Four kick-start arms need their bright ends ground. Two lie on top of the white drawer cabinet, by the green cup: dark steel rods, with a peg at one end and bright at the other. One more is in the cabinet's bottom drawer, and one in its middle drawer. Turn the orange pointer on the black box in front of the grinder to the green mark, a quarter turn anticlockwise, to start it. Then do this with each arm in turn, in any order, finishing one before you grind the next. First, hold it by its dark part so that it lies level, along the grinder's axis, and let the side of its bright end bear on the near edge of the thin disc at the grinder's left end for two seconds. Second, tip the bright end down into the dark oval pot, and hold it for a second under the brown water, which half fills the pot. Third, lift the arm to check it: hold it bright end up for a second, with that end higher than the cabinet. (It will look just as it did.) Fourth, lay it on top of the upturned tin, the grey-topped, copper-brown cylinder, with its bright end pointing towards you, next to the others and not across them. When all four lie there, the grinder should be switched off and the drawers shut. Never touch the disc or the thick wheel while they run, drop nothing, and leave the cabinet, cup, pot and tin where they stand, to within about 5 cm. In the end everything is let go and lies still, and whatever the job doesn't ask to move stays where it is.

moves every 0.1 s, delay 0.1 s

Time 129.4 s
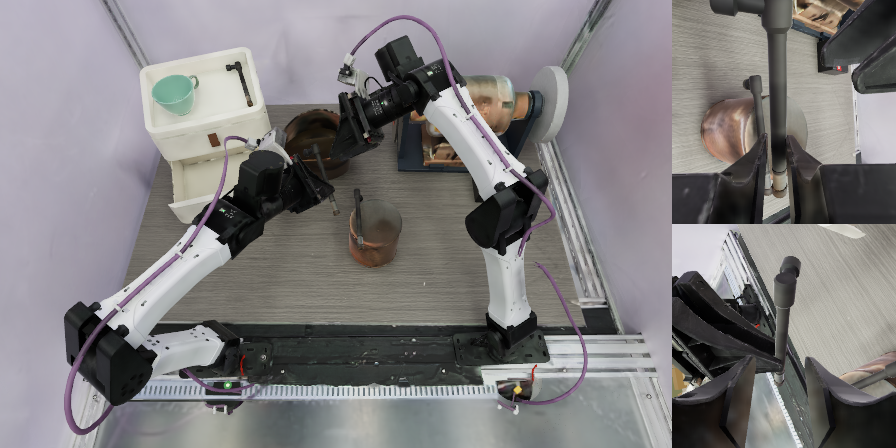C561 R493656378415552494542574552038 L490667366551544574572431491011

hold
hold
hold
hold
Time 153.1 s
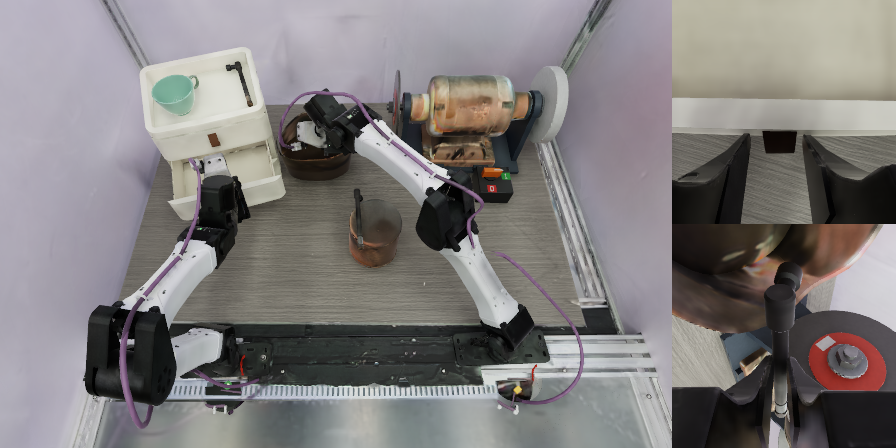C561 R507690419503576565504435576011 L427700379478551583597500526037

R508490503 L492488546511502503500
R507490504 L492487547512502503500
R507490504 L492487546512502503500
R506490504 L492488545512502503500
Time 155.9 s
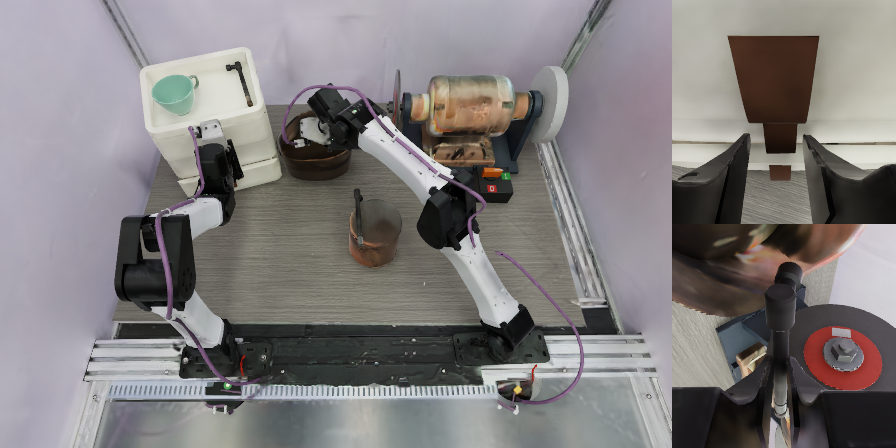C561 R509688419503577564504436577011 L419699410476534591597500525037

L501497502
L501497502
L501496502
L500497502
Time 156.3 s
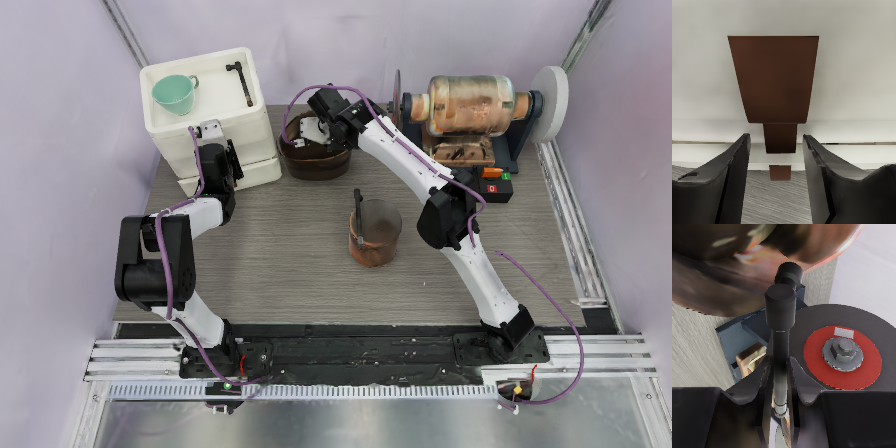C561 R509688419503577564504436576011 L419699410476534591597500525037

L501497502
L500497502
L500497502
L500497502
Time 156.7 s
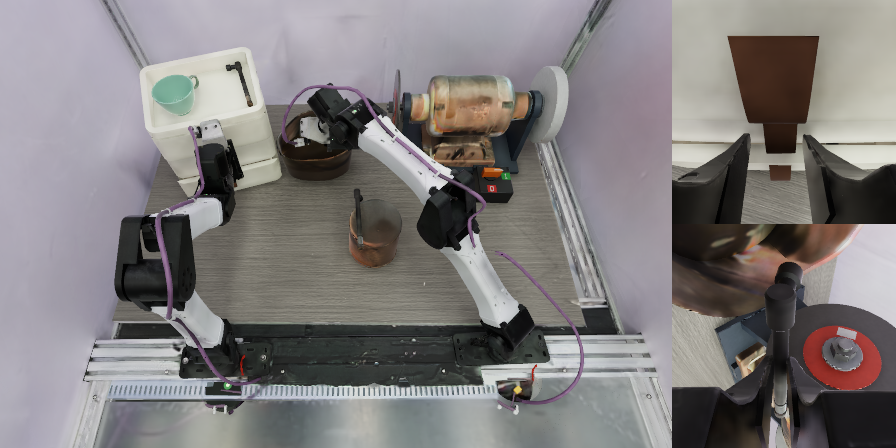C561 R509688420503576564504435576011 L419699410476534591597500525037

L500497502
L500497502
L500496502
L500497502
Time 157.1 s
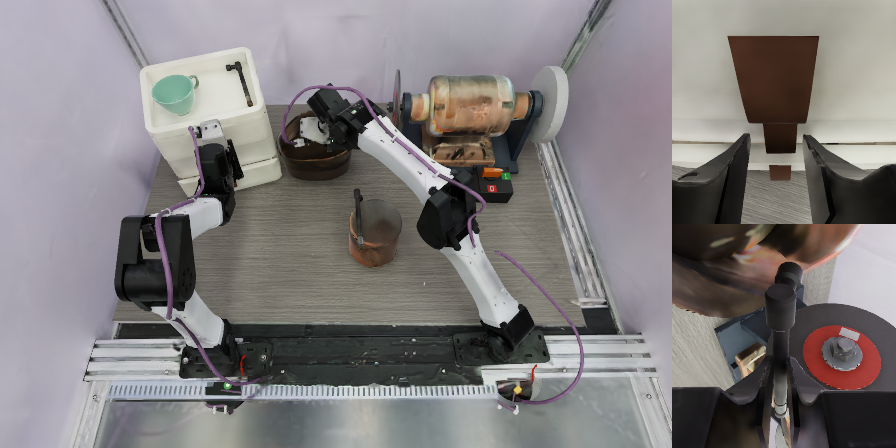C561 R509688420504576565504435576011 L419699410476534591597500525037

L500497502
R500500499 L503498490503500500500
R500500498 L506498479504500500500
R500500498 L508508471505500500509
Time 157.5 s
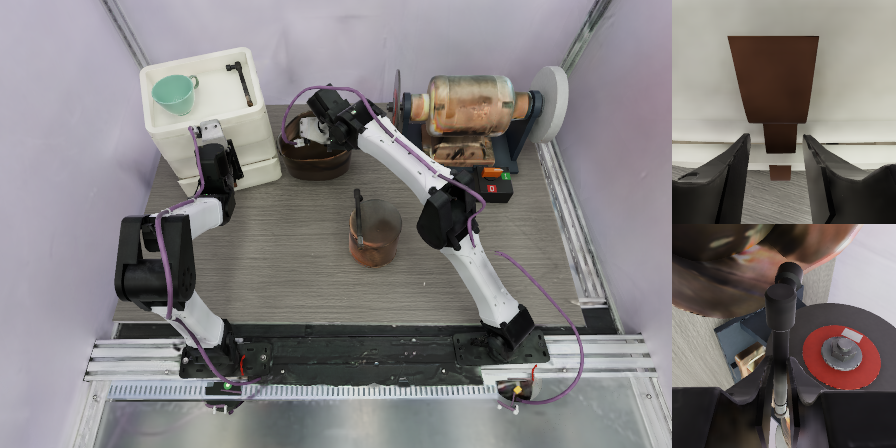C561 R509688420505575565504434575011 L419699410476532592597500525037

R500499497 L507518464504499500509
R500498496498499502490 L508523469500500500506
R500498496498498503490 L505531473496499500500
R499497496498498503490 L502531477494498500500
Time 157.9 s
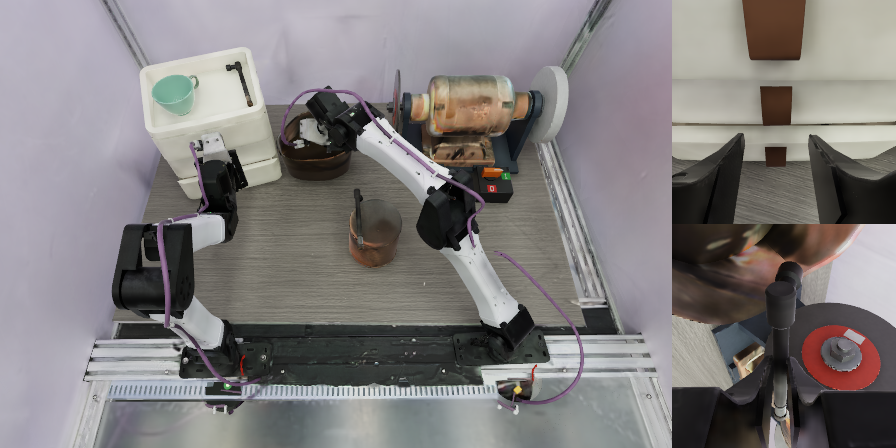C561 R509689420506575566504434575011 L422700405478524594597498523046

R499496495498498503490 L501536476492498500500
R500492494498499504490 L501542476490498500500
R500492494498500504490 L501544476489498500500
R500492494498500504490 L501543477488498500500
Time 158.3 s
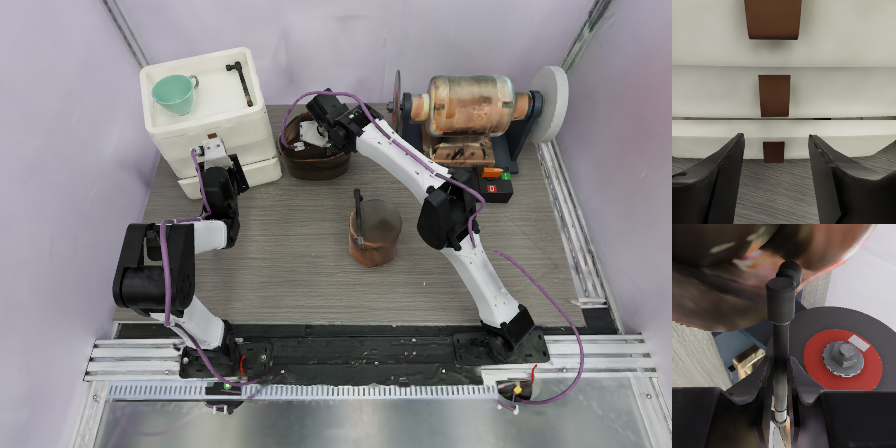C561 R509690420505575566503434575011 L422702403478522595597497523046

R500494495 L501540477489498500500
R501496496 L501538477489498500500
R501499496 L500539476489498500500
R502502497 L500541476488498501500
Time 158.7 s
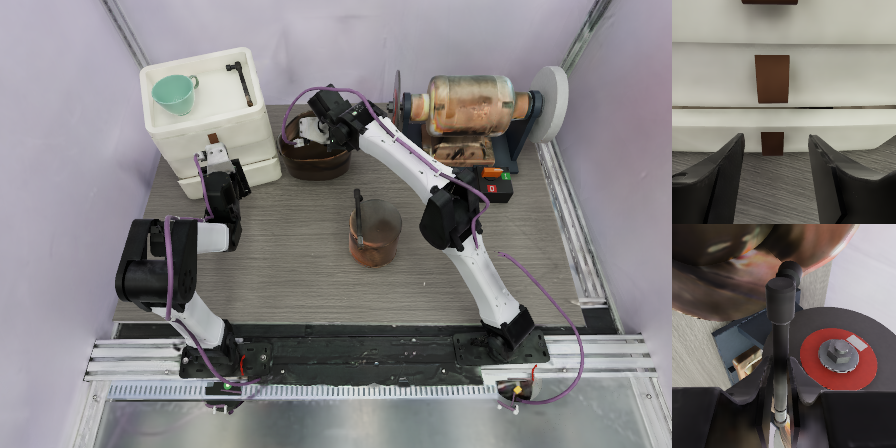C561 R508687420502575566504434575011 L423705403478523595597497523046

R502504497 L500537477488498501500
R502503497 L500535478488498501500
R501502498 L499531478489498500500
L499531478489498500500
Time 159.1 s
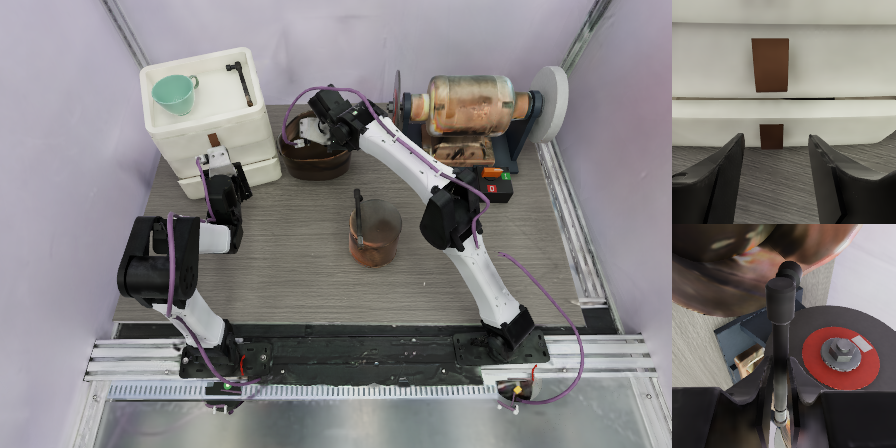C561 R509688419503576565504435576011 L423706402479523595597497523046

L499531478488498500500
R500503501 L499532478488498500500
R500504501 L499528481489498500500
R500505501 L499521486491498501500
